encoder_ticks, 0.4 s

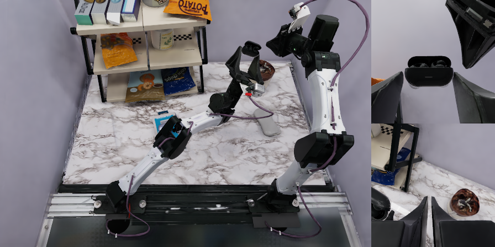R joints -6 99 114 -32 -34 -11, 491 -267 393, 84 47 -25, 49 -87 -1, 4. L joints -52 154 132 79 -6 56, 438 -184 382, 42 -37 83, 1 -91 -41, 69. Camera -184 54 959, 50 -1 -86, -1 -100 1
1979,3175,3340,1678,1663,1926,4,1451,3796,3549,2947,1976,2686,69

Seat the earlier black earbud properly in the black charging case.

1979,3175,3340,1678,1663,1926,19,1448,3808,3551,2919,1974,2695,28
